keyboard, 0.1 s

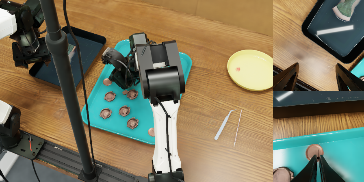R -85 972 765, -60 74 29, 45 1 89, 2. L -316 856 731, -4 99 16, 97 0 23, 58. Camera 999, 0 81 59, 100 0 0

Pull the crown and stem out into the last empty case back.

R> d1 x2 L> r1 x1
